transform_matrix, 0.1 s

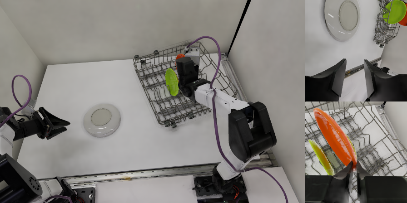R 460 -255 191, 85 -36 -39, -32 -93 18, 6. L 254 313 166, 58 -58 -58, 22 -57 79, 39. Camera -118 -34 846, 56 -3 -83, -8 -100 -2
right matrix: 0.427 -0.318 0.846 0.460 0.025 -0.932 -0.363 -0.255 0.904 0.176 -0.390 0.191; gripper: 0.006
left matrix: 0.785 0.225 0.578 0.254 0.588 -0.567 -0.577 0.313 0.198 0.792 -0.577 0.166; gripper: 0.039

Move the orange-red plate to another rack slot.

right matrix: 0.443 -0.282 0.851 0.463 0.024 -0.945 -0.326 -0.249 0.896 0.165 -0.412 0.189; gripper: 0.000
left matrix: 0.785 0.224 0.578 0.254 0.587 -0.568 -0.577 0.313 0.199 0.792 -0.577 0.167; gripper: 0.040
